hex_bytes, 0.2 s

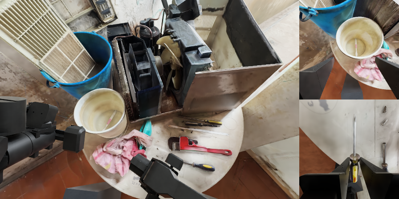R 72 670 -25, 22 97 -6, 52 -7 85, 16. L -253 435 130, 10 84 54, 98 0 -19, 85. Camera 728, 0 89 46, 100 0 0

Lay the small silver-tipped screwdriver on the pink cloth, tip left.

8497118487E1787579FFF800800800800800800001
